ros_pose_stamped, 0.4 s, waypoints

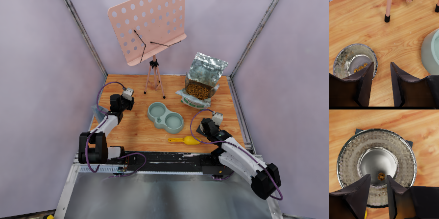R 197 -281 58, 70 -26 -67, -33 -94 1, 28. L 373 267 128, 86 -29 -42, -38 -91 -15, 30. Camera -177 9 941, 51 2 -86, 2 -100 -1
right_pose: {position: {x: 0.1974, y: -0.2815, z: 0.0579}, orientation: {x: 0.900, y: -0.152, z: 0.401, w: 0.075}}
right_gripper: {position: 0.0279}
left_pose: {position: {x: 0.3731, y: 0.2673, z: 0.1279}, orientation: {x: 0.818, y: -0.204, z: 0.536, w: 0.043}}
left_gripper: {position: 0.0302}

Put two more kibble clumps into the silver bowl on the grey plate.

right_pose: {position: {x: 0.2129, y: -0.3139, z: 0.1734}, orientation: {x: 0.893, y: -0.183, z: 0.410, w: 0.040}}
right_gripper: {position: 0.0354}
left_pose: {position: {x: 0.3050, y: 0.2021, z: 0.1998}, orientation: {x: 0.788, y: -0.234, z: 0.554, w: 0.133}}
left_gripper: {position: 0.0299}
